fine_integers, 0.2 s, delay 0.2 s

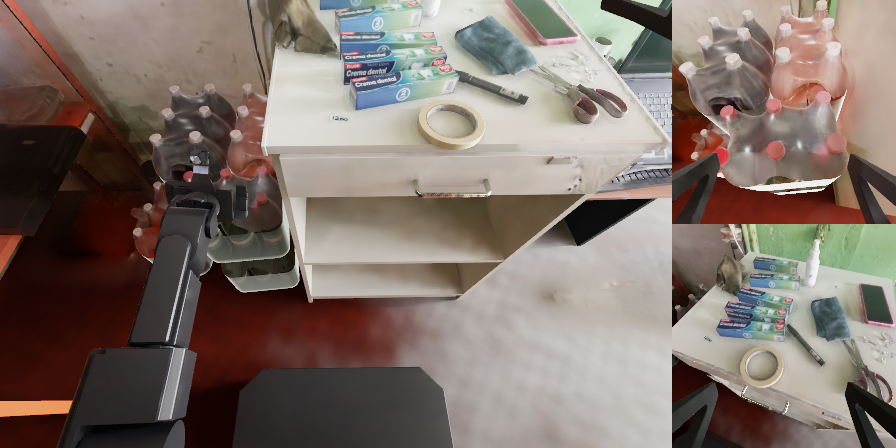R 513 -254 229, 80 30 -52, 35 -94 0, 99. L 609 272 -172, 84 9 -53, 1 -99 -15, 99. Base. Camera 218 25 341, 51 -1 -86, -1 -100 1
51282,-25425,22888,-25591,-4618,-14360,9906,60888,27242,-17205,-26394,933,-14398,9919,0,0,0

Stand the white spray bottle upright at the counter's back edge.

51289,-25403,22895,-25585,-4628,-14363,9899,60869,27245,-17231,-26403,932,-14381,9897,1943,726,0
